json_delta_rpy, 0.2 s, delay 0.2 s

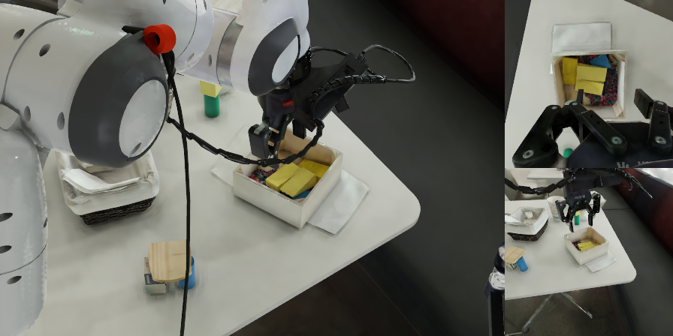R 472 -379 129, -4 -8 -100, -73 69 -2, 72. Camera -386 -210 1163, 62 -8 -78, -13 -99 0

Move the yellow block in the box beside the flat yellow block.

{"arm": {"position": {"x": 2.6, "y": -1.7, "z": -5.5}, "rotation": {"roll": -0.4, "pitch": 0.4, "yaw": -0.4}}}
